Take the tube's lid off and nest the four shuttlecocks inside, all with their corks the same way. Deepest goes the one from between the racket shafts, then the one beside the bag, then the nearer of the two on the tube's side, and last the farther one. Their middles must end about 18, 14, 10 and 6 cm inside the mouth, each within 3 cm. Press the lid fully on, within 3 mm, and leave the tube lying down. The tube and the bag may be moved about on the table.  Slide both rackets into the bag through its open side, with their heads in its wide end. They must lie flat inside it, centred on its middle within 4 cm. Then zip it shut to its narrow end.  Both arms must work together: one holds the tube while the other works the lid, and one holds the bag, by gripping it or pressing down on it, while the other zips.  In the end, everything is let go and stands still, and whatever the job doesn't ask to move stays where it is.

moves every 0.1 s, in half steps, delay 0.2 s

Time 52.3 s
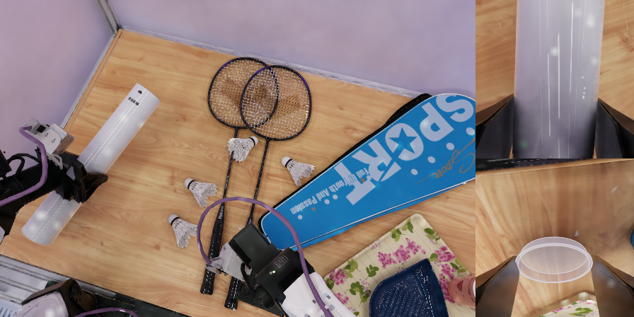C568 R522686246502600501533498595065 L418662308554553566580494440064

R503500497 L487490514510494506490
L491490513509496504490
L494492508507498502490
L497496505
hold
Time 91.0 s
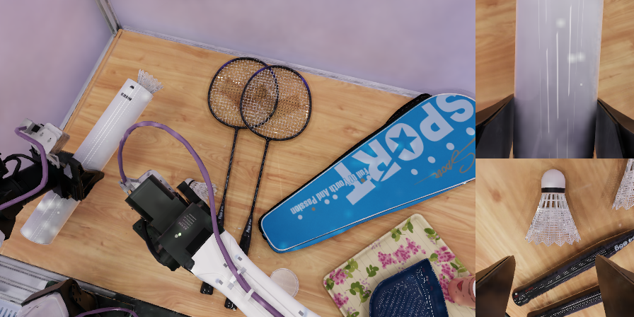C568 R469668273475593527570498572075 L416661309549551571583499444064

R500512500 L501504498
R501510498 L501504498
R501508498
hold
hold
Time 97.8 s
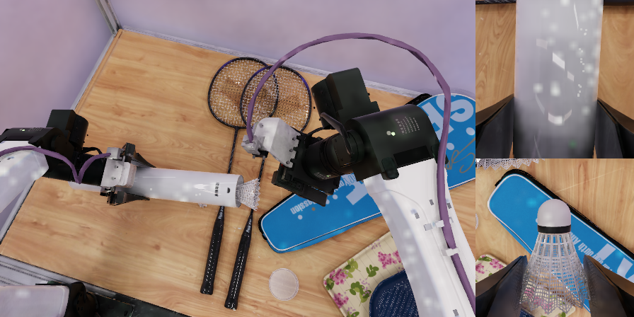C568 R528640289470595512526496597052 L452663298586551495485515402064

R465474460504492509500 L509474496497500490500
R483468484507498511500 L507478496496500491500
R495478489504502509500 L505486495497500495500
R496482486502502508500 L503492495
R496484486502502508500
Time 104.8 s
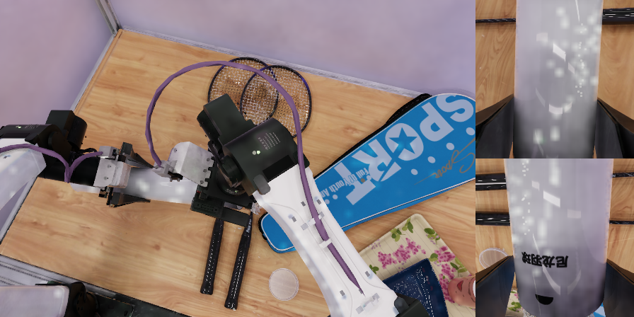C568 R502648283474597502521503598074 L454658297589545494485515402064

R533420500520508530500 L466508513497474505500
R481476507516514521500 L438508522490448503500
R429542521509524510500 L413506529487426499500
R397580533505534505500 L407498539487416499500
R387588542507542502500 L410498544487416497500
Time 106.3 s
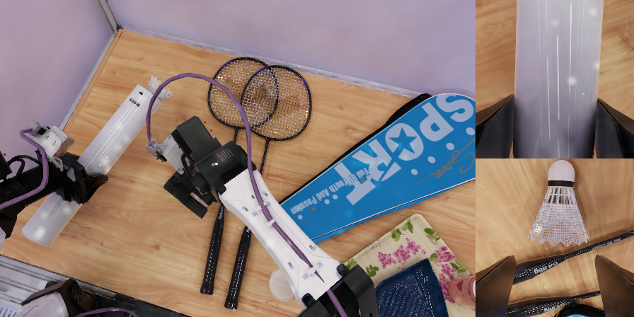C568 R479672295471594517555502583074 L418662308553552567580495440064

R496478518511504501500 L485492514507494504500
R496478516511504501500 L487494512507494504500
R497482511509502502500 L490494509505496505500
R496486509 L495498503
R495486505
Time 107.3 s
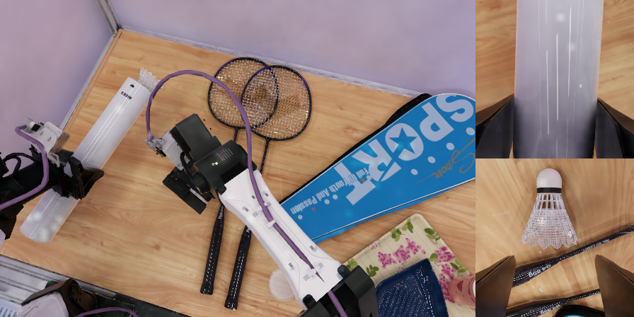C568 R479670297471593522557498582074 L416661310549551571583499444064

R499490498
R499494498
hold
hold
R501504498
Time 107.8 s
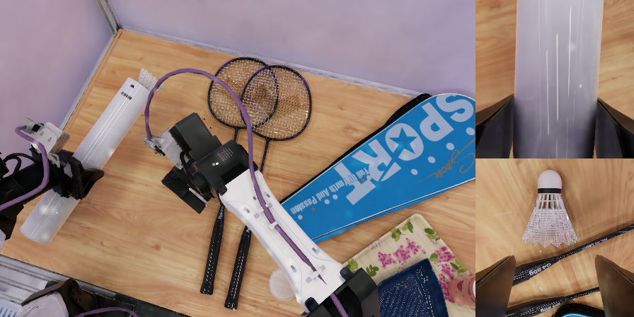C568 R479668297470593523557498582074 L416661310549551571583499444064

R501504498
R501504498
R501504498
R501504498
R501504498
R502504499
R502504499
R494528500
R486548502
R482556503
R479556507
R480558511
R487564512
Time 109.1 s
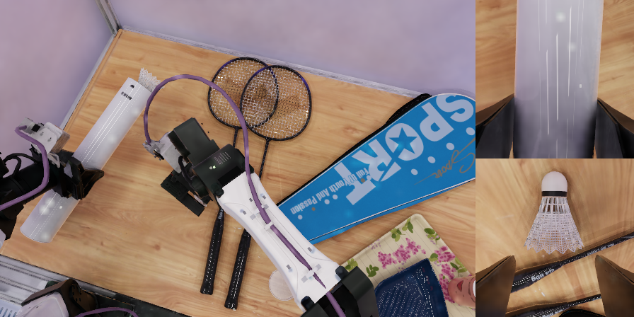C568 R477672297469592524556497583074 L416661309549551571583499444064

R492570508495504497500
R493574506493504496500
R495576503490504494500
R496576501490504494500
R497572503492504494500
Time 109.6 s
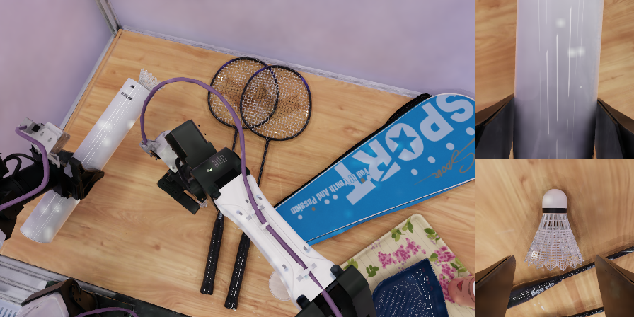C568 R475674299468591525556497583074 L416661309549551571583498444064

R495564505495502495500
R495558503495502495500
R499556502495502495500
R501554502495502495500
R501550502495502495500
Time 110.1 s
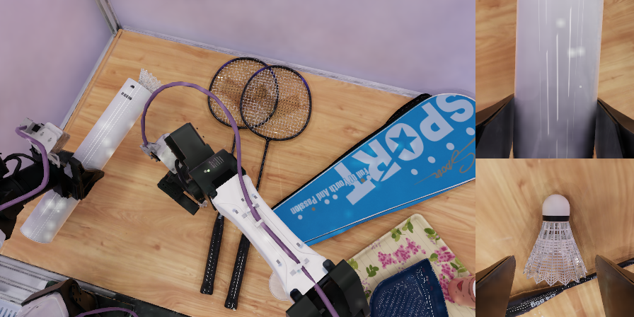C568 R474678299468592525556497583074 L416661309549551571583498444064

R502552501492504494500
R504552499492504494500
R504546499492502494500
R502526501
R499500504
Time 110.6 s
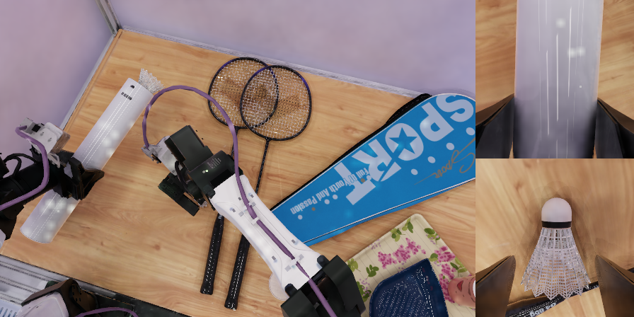C568 R474684298471593522557499582074 L416661309549551571583498444064

R497484505
R497484505
R500490500
R502494499
R503496497
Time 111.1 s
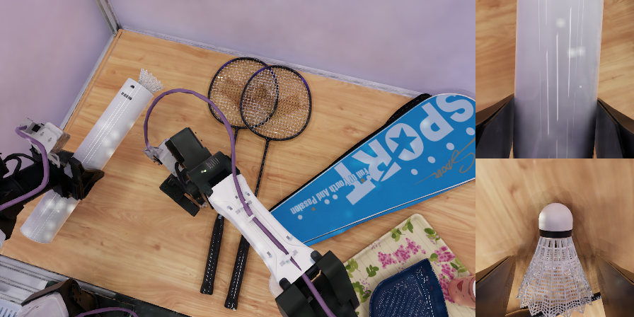C568 R474685299471593522557498582074 L416661309549551571583498444064

R503496497
R503496497
R503496497
R502496499
R502496499
R500496500
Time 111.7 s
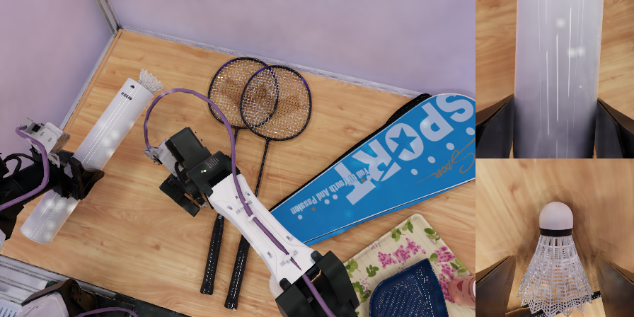C568 R474685299471593522557499582074 L416661309549551571583498444064

R500496500
R500496500502500501494
R500496500502500501494
R500496500502500501488
R499492502502500501488
R495488505503500503488
R496486507505500503488
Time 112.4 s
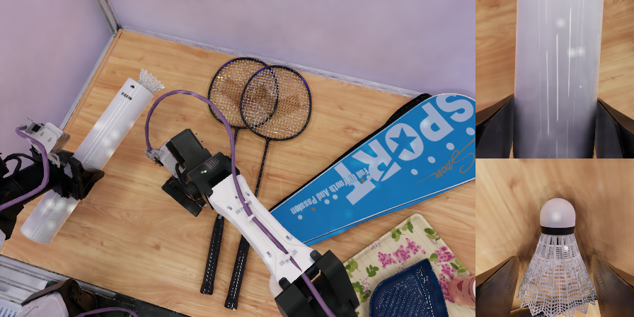C568 R475686298472594520557499582061 L416661309549551571583498444064

R496488507505500503488
R497488505503500503488
R499494502502500501488
R500502500500500500494
R501510498498500499494
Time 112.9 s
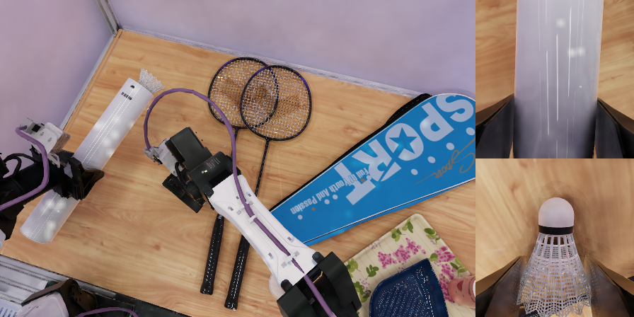C568 R474683299470593523557498582054 L416661309549551571583498444064

R512466489498500499494
R522424480498500499504
R539388475
R551362474498498499500
R577368478500488500500 L529498490504526501500
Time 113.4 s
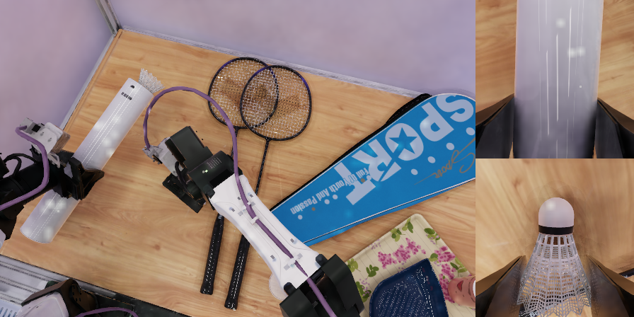C568 R476675297471593522557498582054 L416661309549551571583498444064

R604392479497480497500 L559498480509552502500
R635424477494472493500 L587496471511576501500
R645448477490468492500 L605490468512590499500
R641460469487462491500 L609480467516594498500
R632460468488460493500 L610478463517594495500
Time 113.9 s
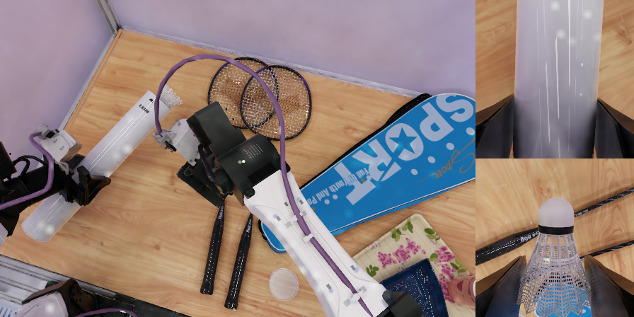C568 R496653296469592524551494586054 L426663306567552553561503421064

R627456465488456495500 L611480457517594494500
R626454459487456497500 L610480455514594492500
R615456456487456497500 L607480451513594493500
R599456453487456499500 L605478450512592491500
R558464444490462501500 L574478458508564490500
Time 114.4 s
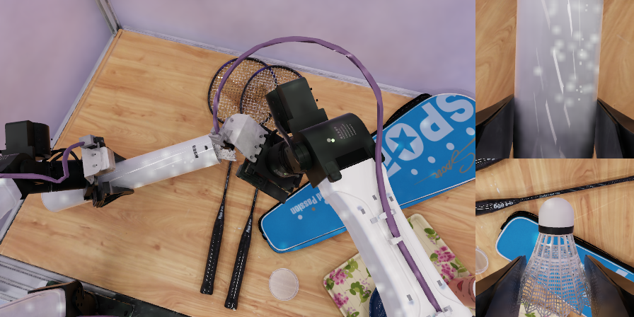C568 R519644294470594518536494593054 L443662302584552517513512401064

R522474432488470503500 L545480466501536487500
R481490420489480505500 L518480475495514487500
R455504415489486505500 L512478484493506487500
R454512435489490505500 L512478491493502487500
R461510469493494506500 L511480495491500488500
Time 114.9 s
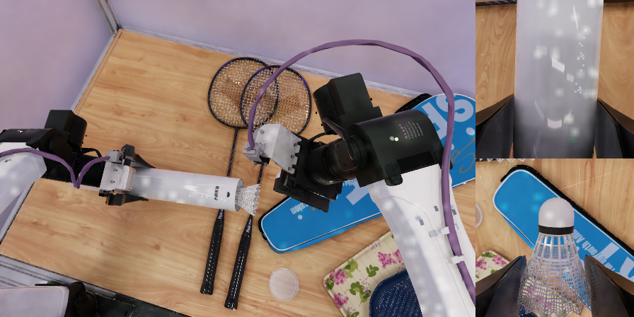C568 R527638284469594512523495597054 L452662298585552496484518403064

R480510495495498505500 L509482496491498490500
R489514499493500504500 L507490496492498492500
R495514495491500504500 L503494495495498495500
R495514495491502504500
R495514495491500504500
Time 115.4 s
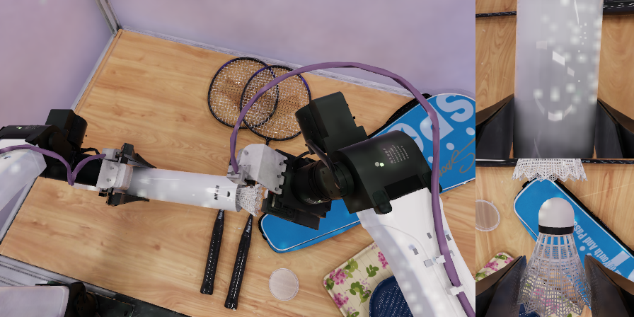C568 R523638281468594512520495598054 L453659297588547494485516402064

R495514495490500503500
R497514497492500502500
R499514498494500500500
R501512498494500500500
R504510499
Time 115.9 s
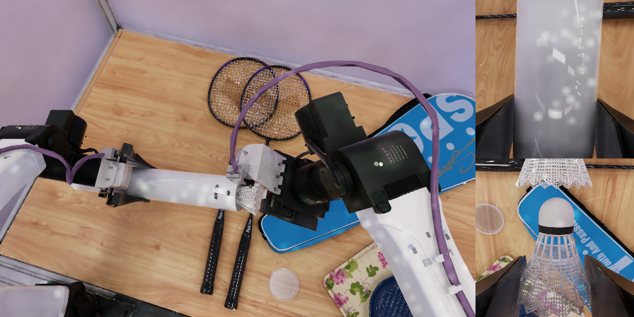C568 R522638280466593510520497598054 L453659297588547494485515402064

R503506497
R503502497
R503498497
hold
hold
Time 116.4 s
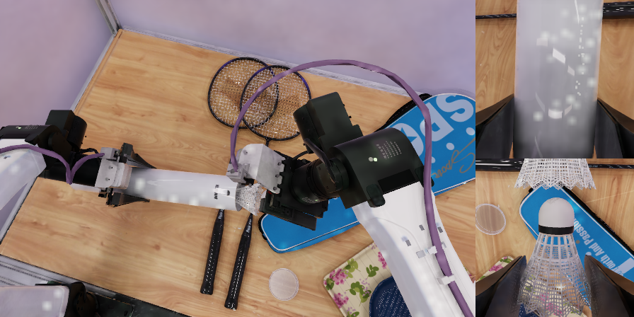C568 R522640280466594508520499598054 L453659297588547494485515402064

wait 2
R481502505503498489500
R461508508504494476500
R450512515506494474500
R440516514506494474500
R453516510505498480500
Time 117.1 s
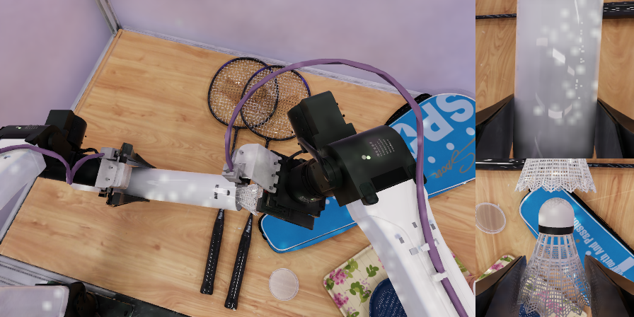C568 R516641281472596507516498599054 L453659297588547494485516402064

R462508514505504486500
R464506513506504490500
R458506515506504492500
R457508511504502493500
R459508511505502495500
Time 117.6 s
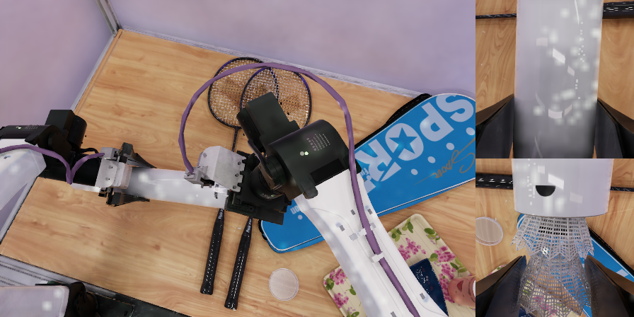C568 R509644283476597507516497599054 L453659298588547494485516402064

R467506509505502495500
R479502506505502495500
R481498507505502495500
R479498506505500495500
R477500506505500495500
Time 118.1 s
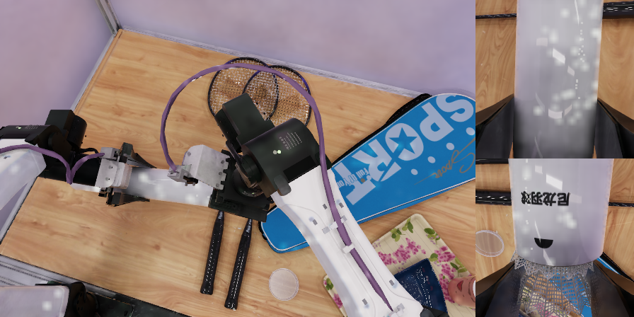C568 R504646284477597506516497599054 L453659298588547494485516402064

R476504504505500495500
R476504502505500495500
R482500503505500495500
R484498502507500496500
R484498502508500498500
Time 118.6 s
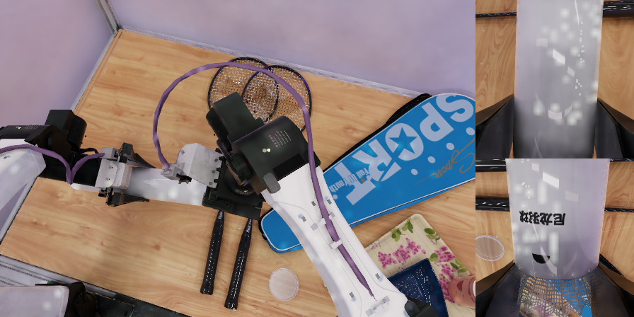C568 R501647285478597506517498599054 L453659298588547494485515402064

R484498502508498498500
R484496502508498498500 L504498499
R485492504508498500500 L504498499
R485492504508498500500 L504498499
R485492504507498502500 L504498501
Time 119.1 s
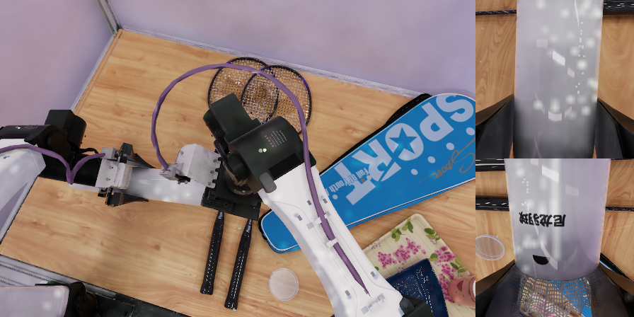C568 R502648285481598506517497598054 L452660298588548494485515402064

R485492504505498505500 L504498501
R485492504503498505500
R486492502503498505500
R486492502502498506500
R490498501 L502498499
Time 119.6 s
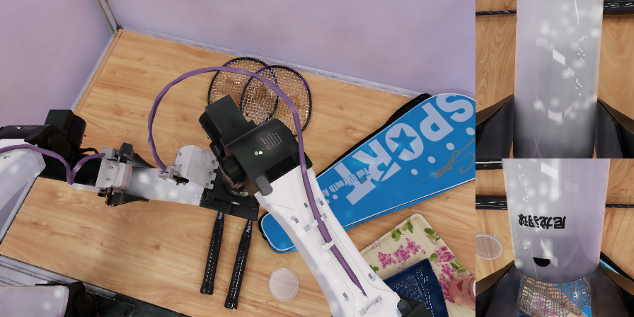C568 R501647285482598509518494598054 L452660298588548495485516402064

R490500501 L503498497
R493504498 L503498497
R497510497 L503498497
R497510497 L503498497
R497510497 L503498497
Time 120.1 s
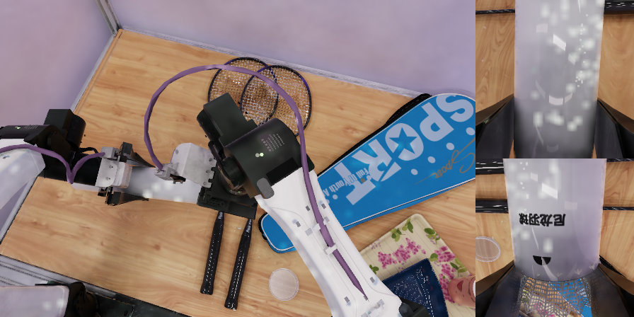C568 R500645286480597511517493598054 L452660298588548495486516402064

R497510497 L503498497
R497510497 L503498497
R497508497 L503498497
R497508497 L503498497
R497508497496498501534 L503498497499502498490
R497508497496498501534 L503498497
R498504501499498502528 L503496497
R504502507 L503498497
R523494508506504492500 L496504499
R533490508505506488500 L490508503
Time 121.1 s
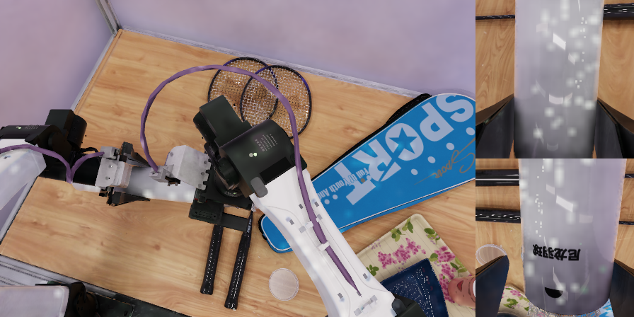C568 R495648284474597506515498599087 L454658298589545494486516402064

R533486508508506490500 L490508503
R556462500508504500500 L490508503500498506490
R576436490509504510500 L492508502500498506490
R592412488510502522500 L492508502
R588390496517502535500 L494508502
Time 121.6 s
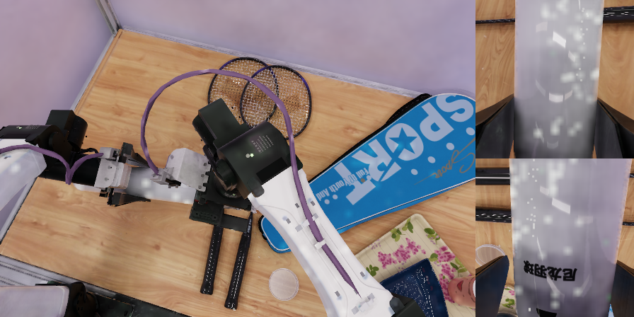C568 R503648282478597504516499599087 L454658297589545494485516402064

R558418499518510545500 L490504503500500508490
R529458501513520550500 L489498505501500512490
R504494509509530558500 L487492505502498514490
R488504526511540565500 L487486505502498516490
R483504538510546572500 L486482504502498516490
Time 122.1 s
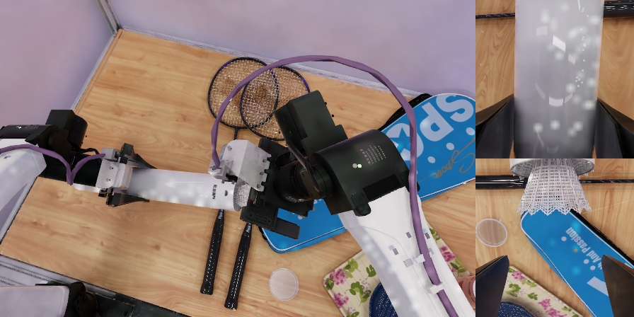C568 R516638280461591513526497596087 L453659298587549494484516403064

R481494544511548576500 L488478501504498515490
R478486549512546579500 L492478500505498511490
R478482551511544580500 L496482499504500507490
R480480549507540583500 L498486499
R482476548507538583500 L500486500
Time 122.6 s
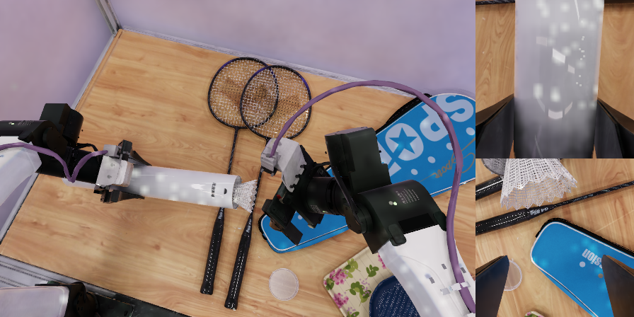C568 R518647283439574528553512584087 L450658299583555495484515402064

R483474546506534585500 L502488499
R485468545506530587500 L502488499
R487462545506524587500 L502490499
R491458544508520587500 L500490500
R495464543506516587500 L500492500
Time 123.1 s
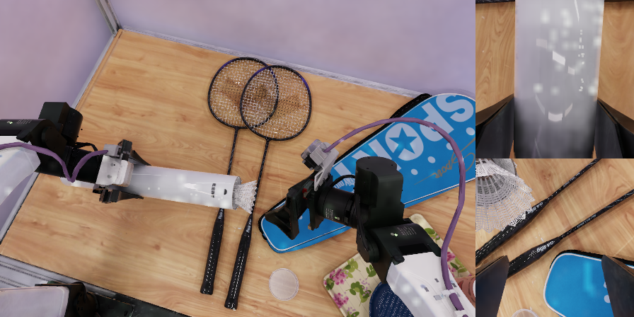C568 R518653288421541546561545565087 L450657299583556495483515403064

R497476536502512588500
R500472525506508569500
R500460516509504549500
R500450508514500531500
R499444504517498518500
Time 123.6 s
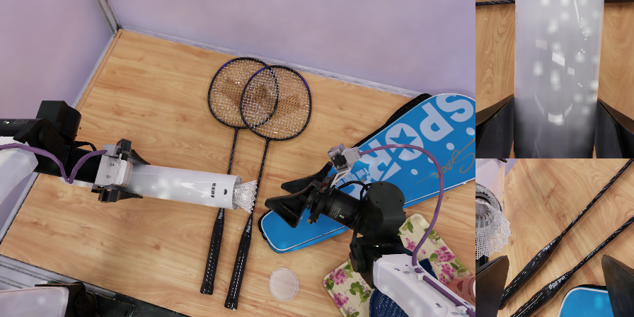C568 R518655294416514553547568556087 L450656299583556495483516403064

R501458502515498511500
R502474501508498508500
R504484501505498505500
R504492501
R505498503
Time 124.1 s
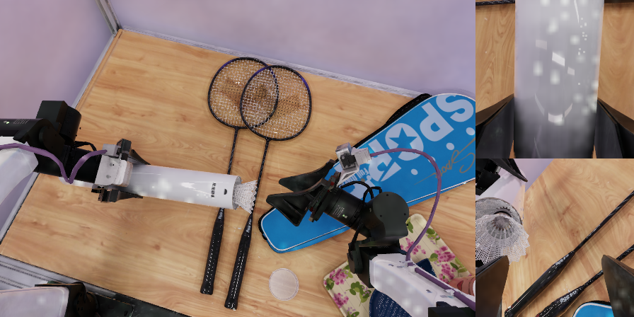C568 R518649294415505552542567561087 L450656299583556495483516403064

hold
R501506502
R501506502
R501504502
hold
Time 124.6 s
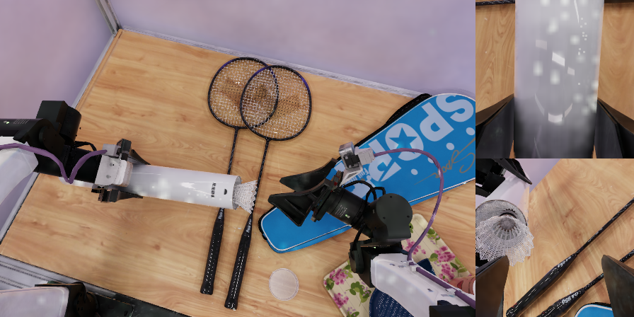C568 R518649294415504552541567562087 L450656299583556495483516403064

hold
R487496507499500496500
R476492512498498494500
R463490516498498492500
R453488517500496492500
R441494513500498494500
R440500516
